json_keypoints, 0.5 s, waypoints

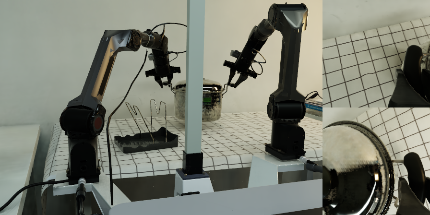R 382 -327 193, 45 21 -87, -30 -88 -37, 24. L 472 -55 186, 54 -31 -78, -33 -94 14, 25. Camera -736 299 326, 95 -26 -19, -27 -96 1
{"right": {"points": [327.8, -352.4, 297.0, 388.2, -307.2, 201.1, 374.9, -346.3, 184.6]}, "left": {"points": [406.7, -18.6, 280.1, 464.2, -76.2, 189.1, 478.9, -34.2, 182.8]}}

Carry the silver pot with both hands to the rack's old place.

{"right": {"points": [321.4, -383.1, 269.0, 377.6, -349.5, 167.9, 371.7, -367.2, 160.7]}, "left": {"points": [399.4, -48.9, 253.1, 462.1, -92.7, 160.1, 468.3, -73.8, 157.6]}}
